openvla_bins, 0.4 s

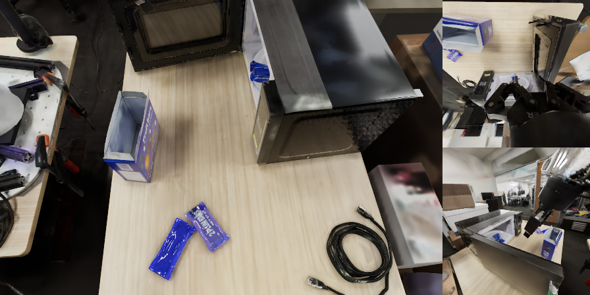R -165 -335 637, 44 40 81, -7 -88 47, 55. Camera 705, 0 -45 -89

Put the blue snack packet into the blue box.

170 149 128 129 148 132 255
